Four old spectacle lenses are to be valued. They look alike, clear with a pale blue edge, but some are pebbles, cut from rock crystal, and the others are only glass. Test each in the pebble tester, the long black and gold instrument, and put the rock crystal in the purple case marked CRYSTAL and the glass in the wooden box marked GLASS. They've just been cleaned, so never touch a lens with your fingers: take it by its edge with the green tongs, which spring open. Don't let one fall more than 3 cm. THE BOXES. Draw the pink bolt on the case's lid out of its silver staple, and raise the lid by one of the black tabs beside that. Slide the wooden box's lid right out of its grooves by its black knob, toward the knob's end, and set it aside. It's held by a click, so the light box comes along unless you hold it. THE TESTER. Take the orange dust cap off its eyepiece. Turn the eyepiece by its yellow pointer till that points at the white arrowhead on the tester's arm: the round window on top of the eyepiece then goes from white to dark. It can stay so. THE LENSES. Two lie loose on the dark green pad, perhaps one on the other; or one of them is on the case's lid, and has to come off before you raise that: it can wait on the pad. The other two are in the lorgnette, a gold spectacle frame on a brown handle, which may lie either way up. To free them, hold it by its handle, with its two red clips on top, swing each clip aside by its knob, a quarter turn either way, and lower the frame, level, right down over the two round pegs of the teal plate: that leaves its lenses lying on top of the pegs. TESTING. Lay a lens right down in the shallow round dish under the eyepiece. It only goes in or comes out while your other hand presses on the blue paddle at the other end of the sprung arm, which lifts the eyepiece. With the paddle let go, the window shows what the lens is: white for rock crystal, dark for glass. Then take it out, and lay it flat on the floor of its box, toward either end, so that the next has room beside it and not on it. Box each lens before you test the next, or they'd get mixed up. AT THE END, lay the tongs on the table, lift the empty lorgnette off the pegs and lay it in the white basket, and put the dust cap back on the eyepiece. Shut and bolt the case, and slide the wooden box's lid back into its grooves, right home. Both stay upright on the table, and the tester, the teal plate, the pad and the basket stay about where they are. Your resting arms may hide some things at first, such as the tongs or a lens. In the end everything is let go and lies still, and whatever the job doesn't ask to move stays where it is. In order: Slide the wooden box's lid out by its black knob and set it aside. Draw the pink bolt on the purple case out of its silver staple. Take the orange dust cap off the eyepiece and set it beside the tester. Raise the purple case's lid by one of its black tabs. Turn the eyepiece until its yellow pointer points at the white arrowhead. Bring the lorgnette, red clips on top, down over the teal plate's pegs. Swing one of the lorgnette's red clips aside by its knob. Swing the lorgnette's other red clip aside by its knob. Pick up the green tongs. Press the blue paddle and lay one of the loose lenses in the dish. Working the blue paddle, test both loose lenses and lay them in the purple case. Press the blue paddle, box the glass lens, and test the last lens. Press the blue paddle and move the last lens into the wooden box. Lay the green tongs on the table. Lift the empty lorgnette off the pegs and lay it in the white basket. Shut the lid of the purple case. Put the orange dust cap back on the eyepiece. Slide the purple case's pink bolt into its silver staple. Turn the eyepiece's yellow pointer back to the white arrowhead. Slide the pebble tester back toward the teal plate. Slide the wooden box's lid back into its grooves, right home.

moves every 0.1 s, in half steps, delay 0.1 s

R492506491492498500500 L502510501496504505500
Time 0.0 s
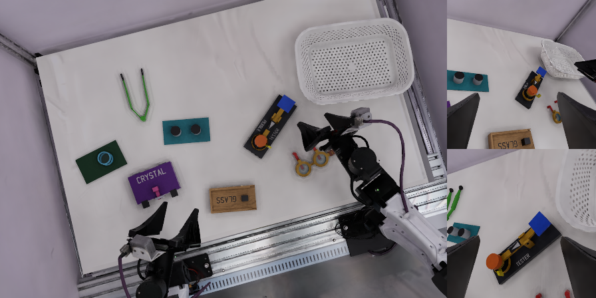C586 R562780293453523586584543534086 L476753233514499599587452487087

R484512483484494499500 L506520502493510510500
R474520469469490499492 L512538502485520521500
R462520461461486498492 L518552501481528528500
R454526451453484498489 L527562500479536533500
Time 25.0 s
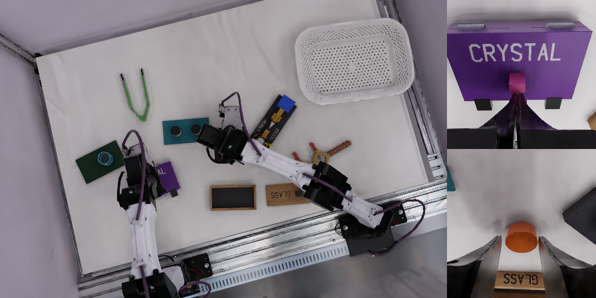C586 R508828270498599517600501509044 L451818244493598520593499537000

R499502496 L502470494511498504500
R499486502501500502500 L499454489524498505514
R496470507503502505500 L498438487533500508507
R494460506504500507500 L493442467538502512516
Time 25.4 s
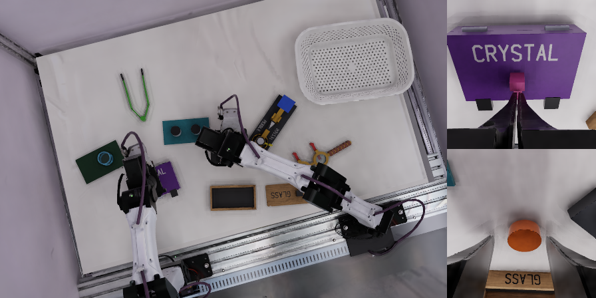C586 R507828268498599517600500509053 L450815245490596528593498537005

R492450506505500510500 L494458446534502512507
R501434511503492509500 L494486429531502514521
R510418516503482509500 L493500429531502514514
R522392517502468507493 L493516433531504516522
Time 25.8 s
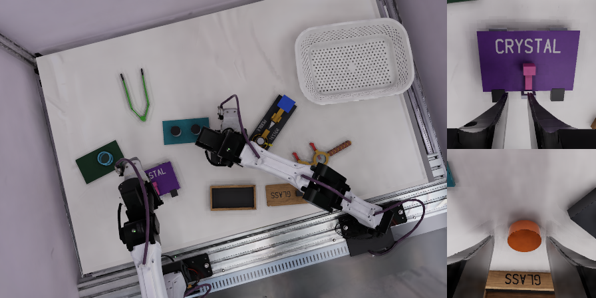C586 R507828269498599517599500511053 L447807239480583552592499538029

R530368518502456507493 L493526441533504516514
R526378518500462506494 L502526461522504511509
R533380521500458508494 L503532470518506510500
R543388517498452506494 L503536476518506510500
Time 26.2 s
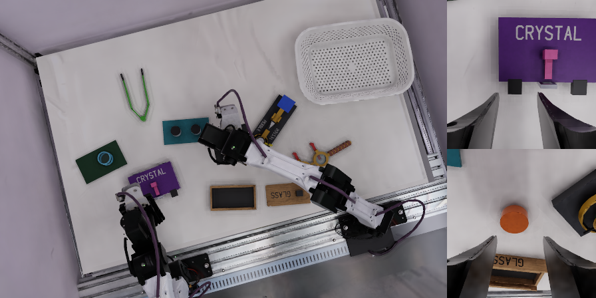C586 R510818271495598518596500527045 L444809233471570565592501539042

R557398513497444503491 L504544474514504509500
R560400514496440505494 L508540473513504506500
R562414515496438505490 L510520488508506502500
R567430514496438505493 L511516493
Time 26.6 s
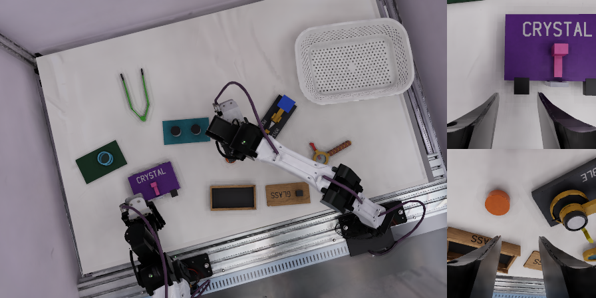C586 R516810273493599515589499546036 L443813230467563570592504540042

R567452512497436503489 L513518491495504494500
R565466512496436505493 L516520490494504494500
R550476515499438510495 L516522488494504494500
R536478517502442515500 L516522488494504494500
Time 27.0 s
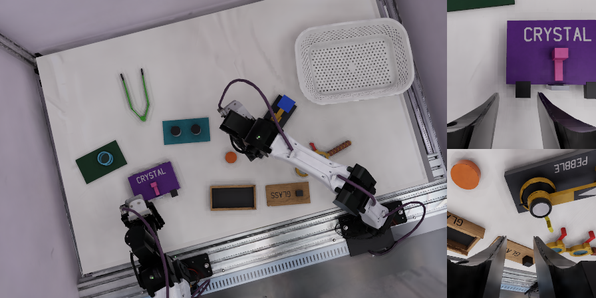C586 R528808274495599511573496568025 L443812230467561572592504539042

R522478517503450518500 L514518488494502494500
R512478516503458518500 L511512491495502496500
R504476516503464518500 L506506494
R502478515503470518500 L503504497
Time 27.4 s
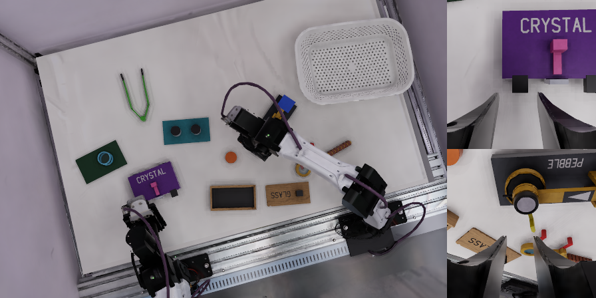C586 R534811276493599508556497583025 L444815229468563571592503538042

R502476513503474518500
R501472511503480518500
R500470513503480518500
R498472512503480518500
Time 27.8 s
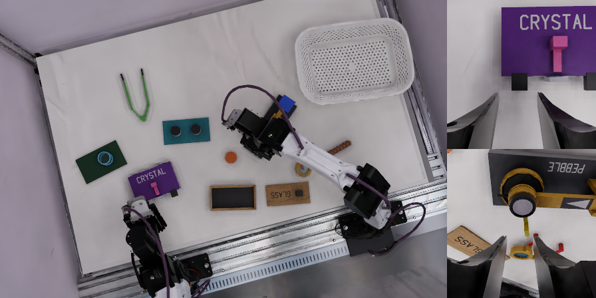C586 R536813276492599507549497587025 L444815229469564571592503538042

R499472510501484517500
R495470509502488515500
R491466508502492515500
R491462508502494515500
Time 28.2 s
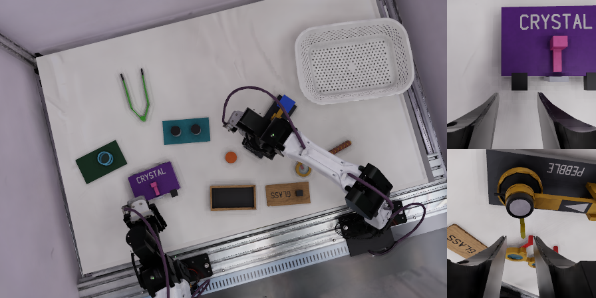C586 R536814277491599507544498590025 L444815229469564571592503538042

R492462506500496515500
R492462506500496515500
R493466504500496513500
R493474504501498511500
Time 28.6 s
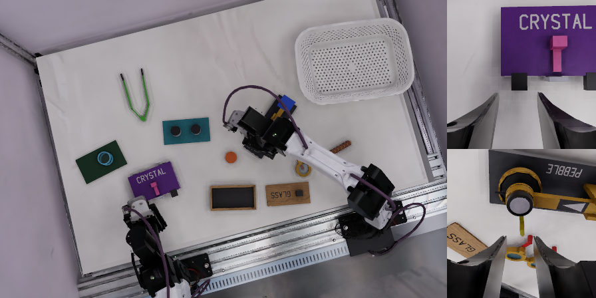C586 R536812277488599507542499591025 L444815229469564571592503538042

R493486502500498506500
R496498501
R498502501
R497502503
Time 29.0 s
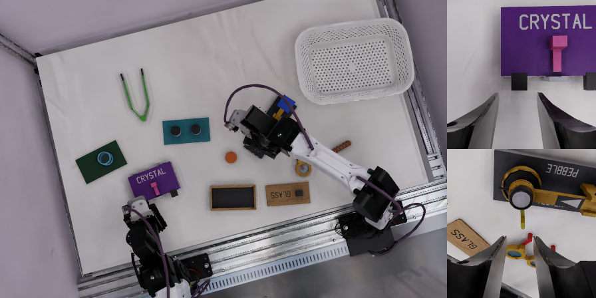C586 R536809277484598507541501591025 L444815229469564571592503538042

R497502503
R497502503
R499504502
R499506502
R499506502
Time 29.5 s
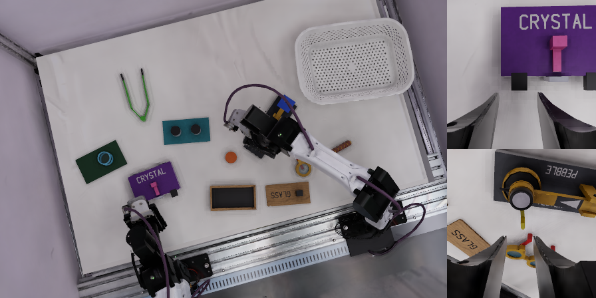C586 R535809278483598507541501591025 L444815229469564571592503538042

R502506501
R502506501
R502506501
R502506501
R502506501
R502506499
R502506499
R502504499
R502504499
R502504499 L501514504495500496500
R502504499 L499528510490500493500
R502504499 L498538514486500490495
L495538515486500490495
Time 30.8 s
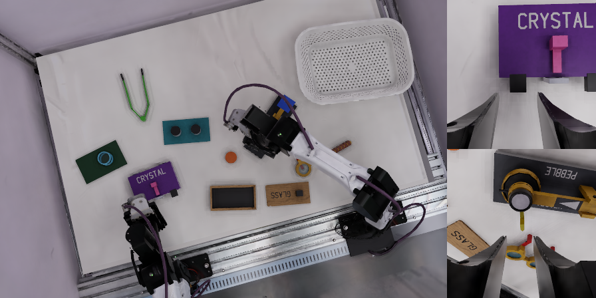C586 R535809278483598507541501591025 L445819229472569567593502537041

L494524519494500494494
L491512522499498496494
L492498520504498499494
L493492517506498500500
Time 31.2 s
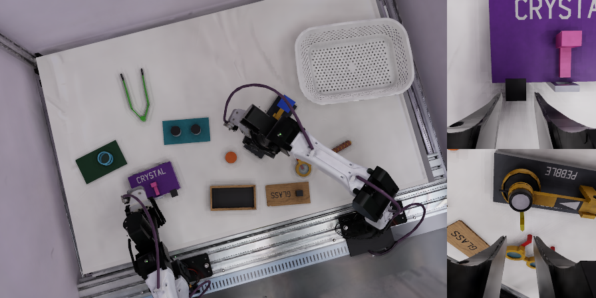C586 R535809278483598507541501591025 L444825230474574562593501537032

L495488511506500500500
L498490508
L498492506504500499495
L500492506504500499495
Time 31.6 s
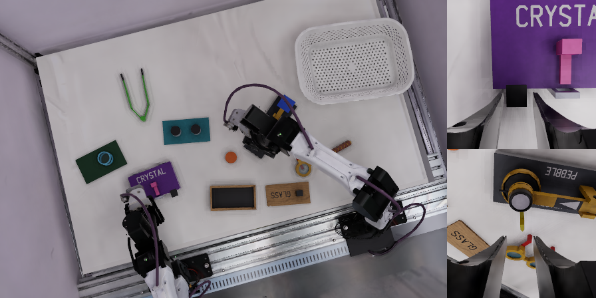C586 R535809278483598507541501591025 L444824231474573563593501537031

L501492504502500499494
L501494504502500499494
L501494502502500499494
L501494502502500501494
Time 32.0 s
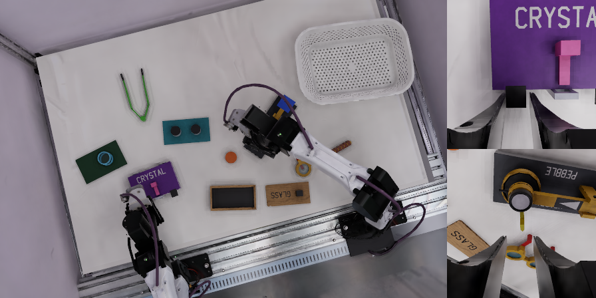C586 R535809278483598507541501591025 L444824232474573564593501537023

L501494502502500501494
L501496502502502499494
L501496502501500498494
L501496502501502498495
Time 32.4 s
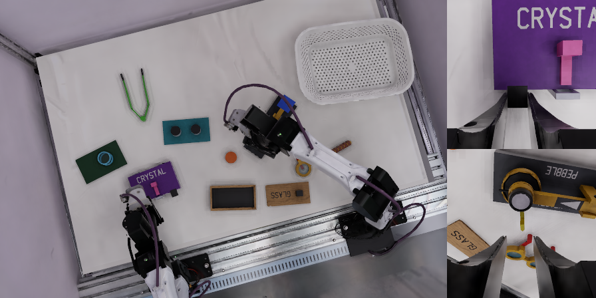C586 R535809278484598507541501591025 L443824232473572564593501538020

L503496503501502498495
L501486502508502502507
L499476502515502507500
L500462506516502509500
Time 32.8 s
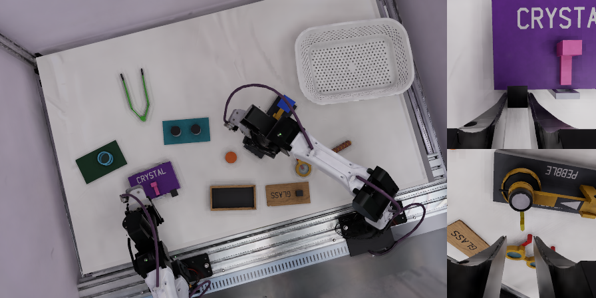C586 R535809278484598507541501591025 L444823232473572564593501538020

L500456508514502509500
L500468508498502501500
L495472509483500495500
L493468515473500492500
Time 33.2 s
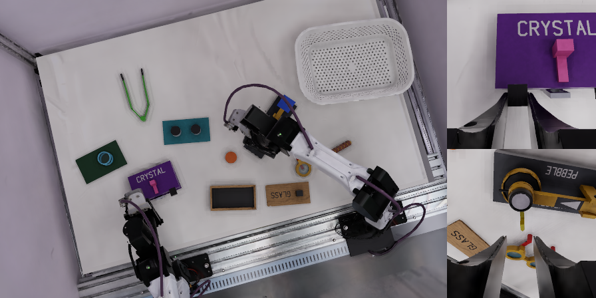C586 R535809278484598507541501591025 L443816233472567568592500538020

L491472516468502488500
L489466522469500491500
L488462526471500491500
L484454537475500492500
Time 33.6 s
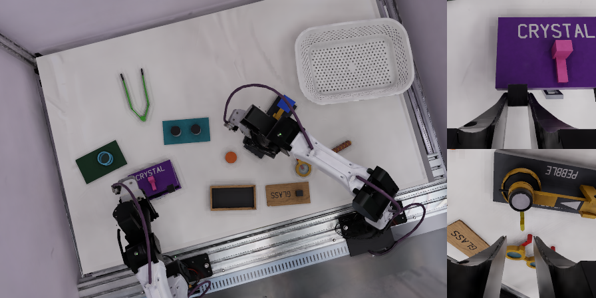C586 R535809278484598507541501591025 L442812235478579557593499538020

L480448546476500495500
L477452554478500495500
L477460556476500495500
L474470557475500494500
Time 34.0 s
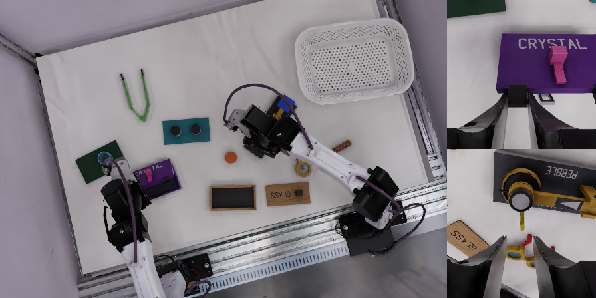C586 R535809278484598507541501591025 L439804244483587546593498537020

L474474559475500494500
L473482561478500495500
L471486560482500499500
L475490547491500503500
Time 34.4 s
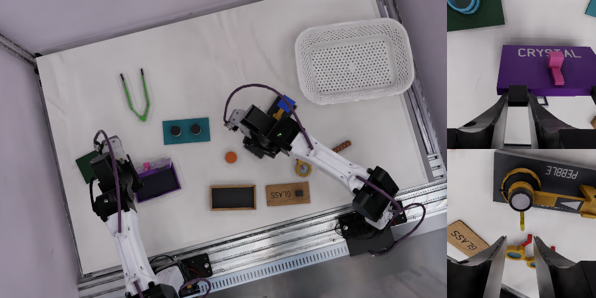C586 R535809278484598507541501591025 L436802251489593534593498537021

L476494545493500504500
L474498542494500505500
L474498542496500505500
L474500544498500506500
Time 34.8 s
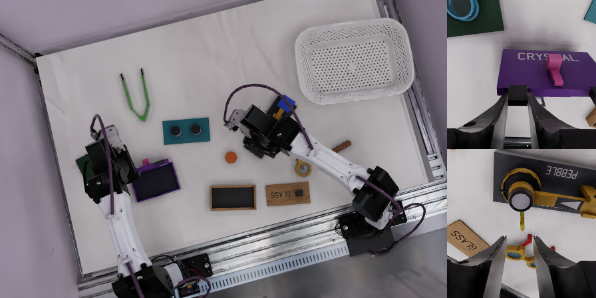C586 R535809278484598507541501591025 L435801256492596526593497537021

L474502544501500509500
L473504546501500509500
L474504544503500509500
L474506544503500509500
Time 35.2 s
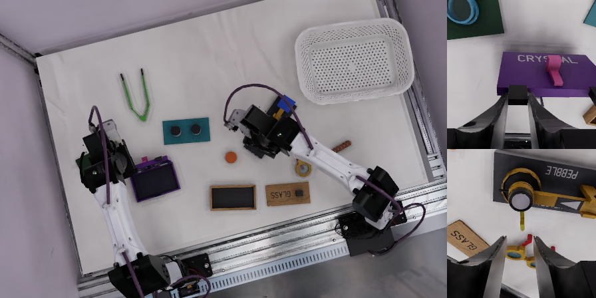C586 R535809278484598507541501591025 L434801258494597522593497538021

L473508542503500509500
L472508544501500509500
L473508540503502509500
L475508534505502510500
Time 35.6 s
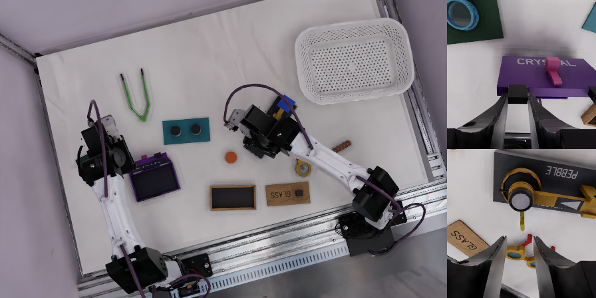C586 R535809278484598507541501591025 L433802261495598520592497538021

L479506529507502511500
L479506527507502511500
L477506527507500511500
L477506527507500511500
L479506527507500511500
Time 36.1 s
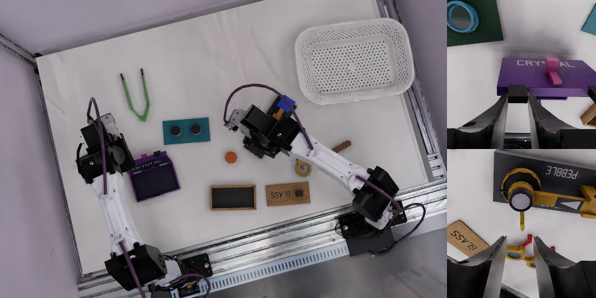C586 R535809278484598507541501591025 L433802261495598520592497538021

L480506525507500511500
L484506518506502508500
L491502503
L497498491
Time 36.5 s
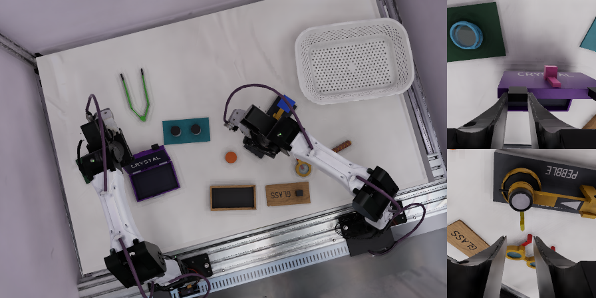C586 R535809278484598507541501591025 L431803266492597524593498538021

L500498487
L500496487
L502496488
L501498490
L501498490
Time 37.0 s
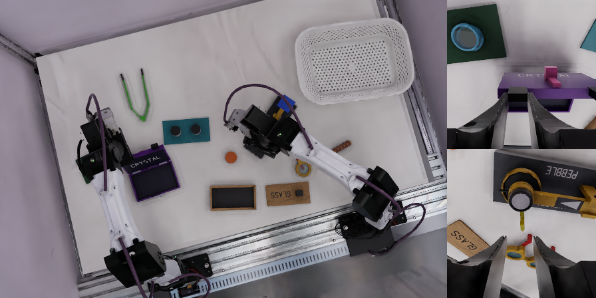C586 R535809278484598507541501591025 L431803266492597525593499537021

L501498490
L501498490
L503498490
L503498490
L503498490
L501498490
L501498490
L501498490
L503498490
L503498490
L504498493
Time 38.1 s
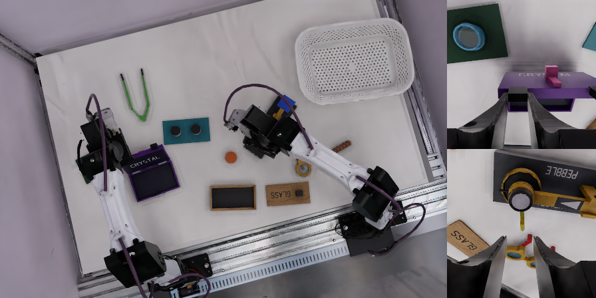C586 R535809278484598507541501591025 L430803266491597524593500537020

L504500495
L505500497
L505500497
L505502497
R499510502500498500500 L505502497
R499522502500496500500 L504502499
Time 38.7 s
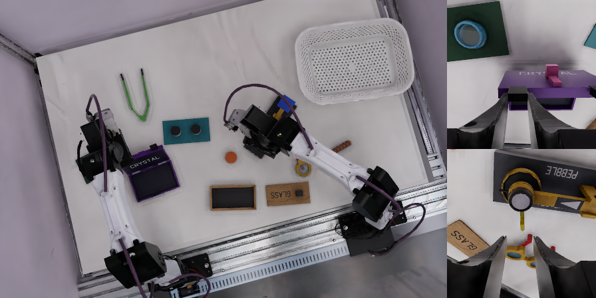C586 R535809278484598507541501591025 L430802265490597524593500536020

R499534504500492500500 L504502499
R496540507502490501500 L504502501
R490538512503488503500
R488534513503488505500 L504502501
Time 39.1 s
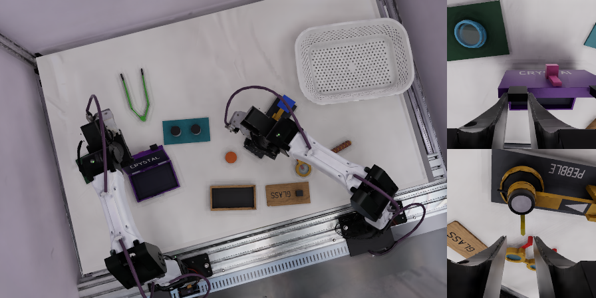C586 R537814277486599505540501591025 L430802265490597524593500536020

R488520513503490505500
R488510511503492505500
R489504509503494505500
R491502508503496505500
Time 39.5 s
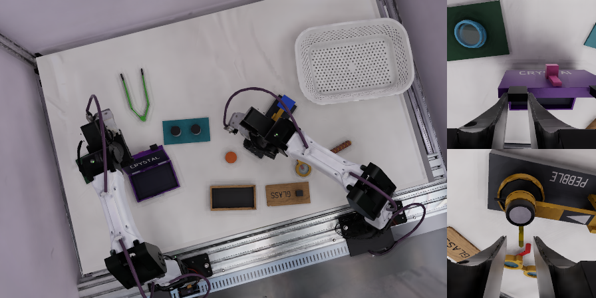C586 R536817277485599506538500592025 L430802265490597524593500536020

R492502506501496504480
R494504506501496504480
R494502505501496502488
R494502505
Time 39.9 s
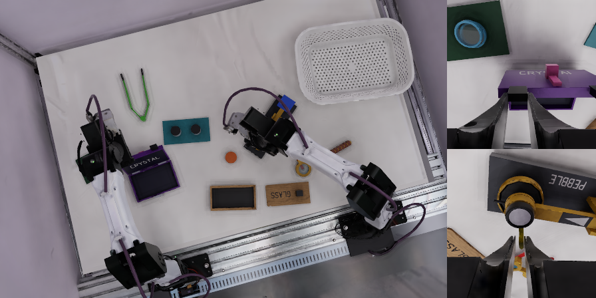C586 R536817278485599506537500593005 L430802265490597524593500536020

R494502505
R494502505
R496500505501492502506
R496500507501484502500
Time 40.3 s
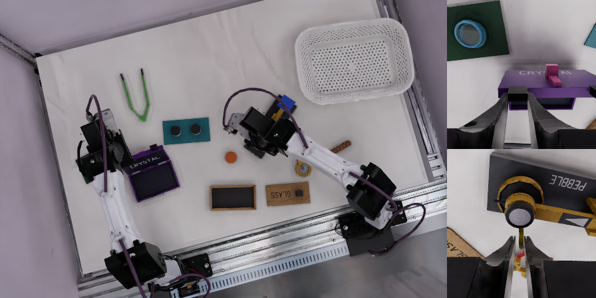C586 R536817278485599506535500594005 L430802265490597524593500536020

R497498510501470502500
R496496511501458502500
R496496513499450502500
R496494513499446502500
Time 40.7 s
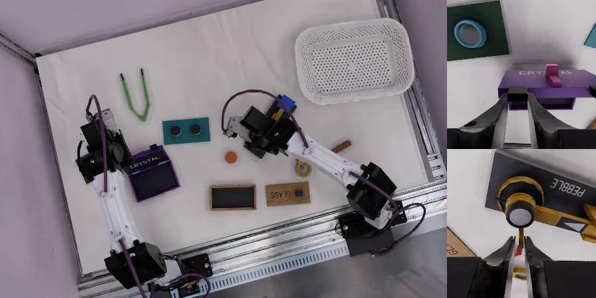C586 R536817279484599504523500597005 L430802265490597524593500536020

R496494513499444502500
R496494513499444502500
R496494513499444502500
R494494513499444502500
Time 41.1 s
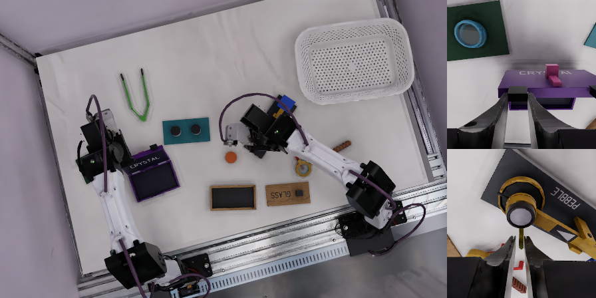C586 R536817280483599499494500600005 L430802265490597524593500536020

R494494513500442500500
R495494511500442500500
R493494510499442502500
R493494510499442502500
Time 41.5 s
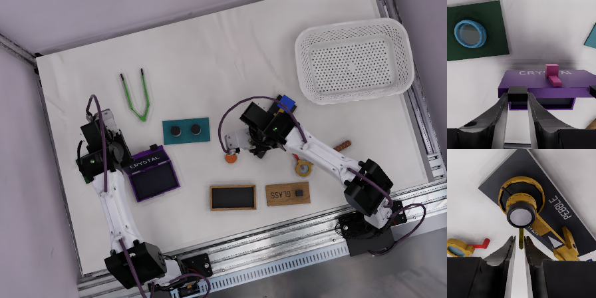C586 R535817282484599495470500595005 L430802265490597524593500536020

R493494510499442502500
R491494508498442499500
R491494508498442499500
R491494508498442499500
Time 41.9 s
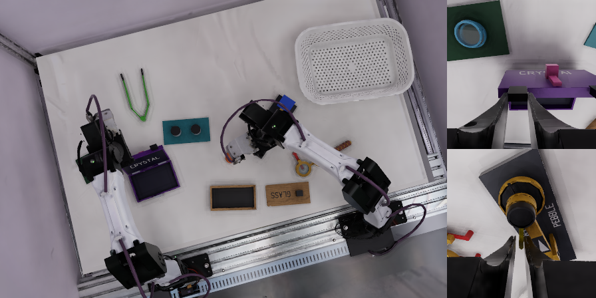C586 R534817283487599490443500582005 L430802265490597524593500536020

R490494505498442501500
R490494505498442501500
R491494503498448501500
R493494502498452501500
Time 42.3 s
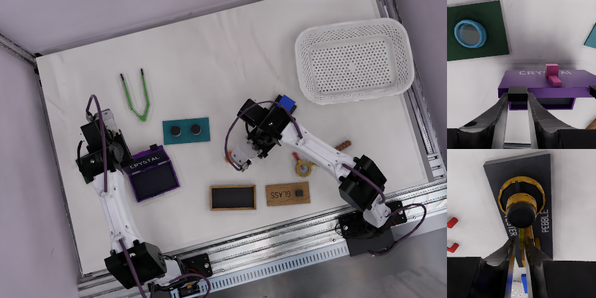C586 R533817284489599488425500566005 L430802265490597524593500536020

R494494500498462501500
R496494499498470501500
R496494499496480501500
R499494498496488499500
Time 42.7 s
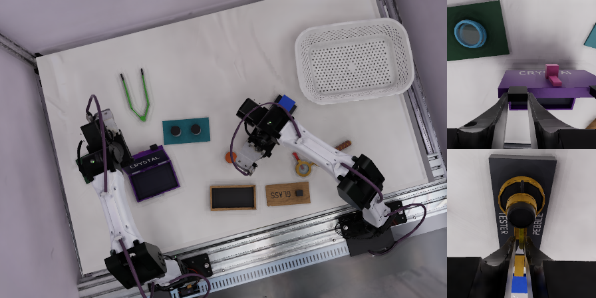C586 R532817285491599486414499551005 L430802265490597524593500537020

R499494496496494499500
R501494496
R501494496496500499519
R501494496496500499519
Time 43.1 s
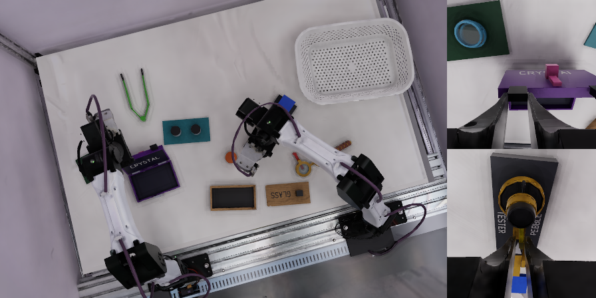C586 R532817285492599486412499548006 L430802265490597524593500537020

R501494496496502499515
R506494494
R509494492
R509496492
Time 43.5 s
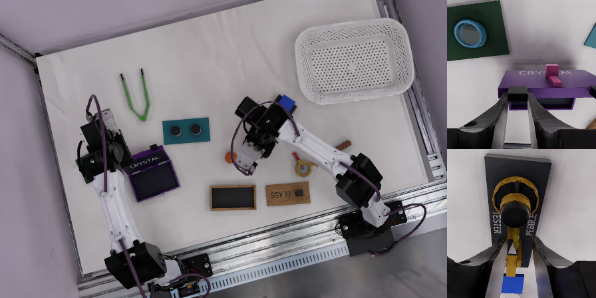C586 R531817285491598485412499548023 L430802265490597524593500537020

R507496496
R502482499501502502500
R498468501506500508500
R494460505507500511500
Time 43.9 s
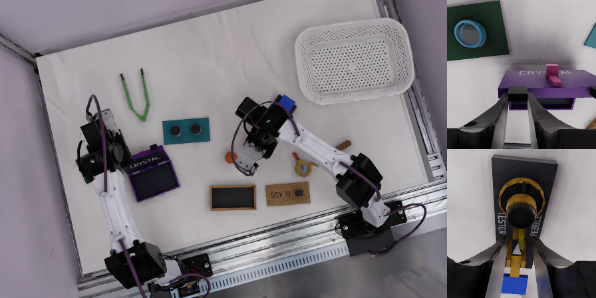C586 R532817285492598484412500548023 L430802265490597524593500537020

R494450505509500511500
R494452505509500511500
R494458505507500511500
R495466503508500509500
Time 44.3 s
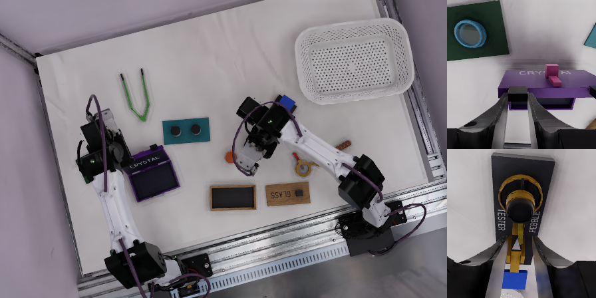C586 R532814285490598485412498548023 L430802265490597524593500537020

R495472503506500508500
R495472503506500506500
R495472503506500506500
R495474503506500506500
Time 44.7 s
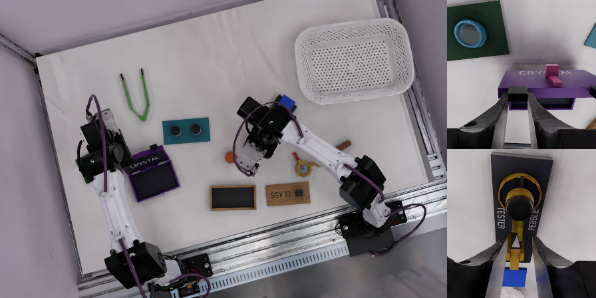C586 R531813285489598486412497548023 L430802265490597524593500537020

R497482503505500506500
R498492501
R499504502
R500510500
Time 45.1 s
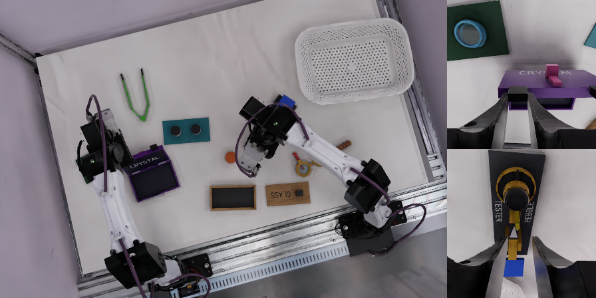C586 R531809285486598488412493548023 L430802265490597524593500537020

R500510500
R500510500
R502510499
R502510499
R502510499
R502508501
R500506500
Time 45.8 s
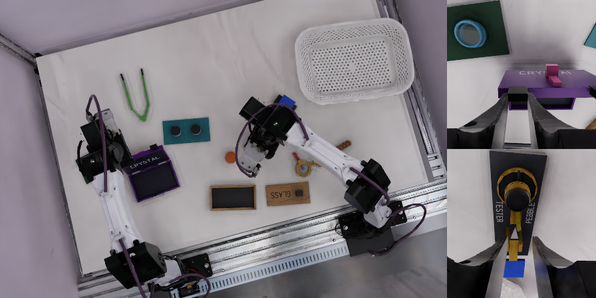C586 R531809285486598488412494548023 L430802265490597524593500537020

R500506500
R500506500
R500506500
R500506500
R500504500
R500504500
R500504500
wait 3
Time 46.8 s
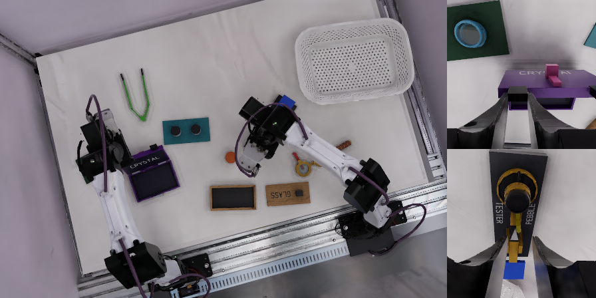C586 R531810285487598488412494548023 L430802265490597524593500537020

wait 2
R519486500499504502500
R539476497499506504500
R565466493498510508500
R583450490498512512500
R576436490500512519500
